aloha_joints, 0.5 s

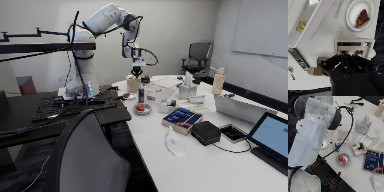R joints 13 55 29 -97 -39 141 -14, 505 417 133, 0 0 -100, -97 26 0, 0. Camera -42 -1002 580, 37 84 -39, 92 -40 0
[0.220, 0.966, 0.500, -1.687, -0.672, 2.469, -0.248, 0.00]

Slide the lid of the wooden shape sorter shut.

[0.190, 0.929, 0.502, -1.757, -0.679, 2.500, -0.247, 0.00]
